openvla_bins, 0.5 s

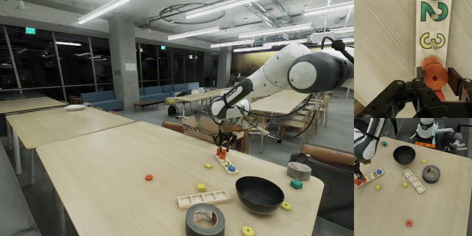R 269 184 986, 1 96 27, -99 4 -11, 36. Camera 508, -1 -96 -26

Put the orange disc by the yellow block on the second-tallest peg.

128 128 128 128 128 128 60
